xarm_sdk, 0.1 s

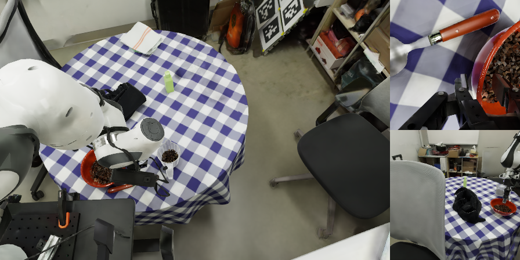R 322 -256 45, 2 45 -89, 6 89 45, 36. Camera 11 -503 921, 46 -2 -89, -5 -100 0
arm.set_servo_cartesian([321.6, -255.7, 44.6, 153.0, -0.5, 176.5])
arm.set_gripper_position(346)

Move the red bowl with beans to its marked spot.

arm.set_servo_cartesian([323.2, -258.3, 41.8, 154.4, -0.2, 176.6])
arm.set_gripper_position(312)
